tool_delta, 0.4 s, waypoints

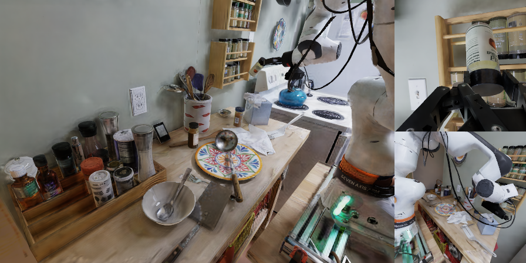R 377 129 1094, -58 28 76, -80 -5 -60, 46. Camera 459, 2 46 89, 100 -5 0

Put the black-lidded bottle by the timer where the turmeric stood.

R464430530482489498460
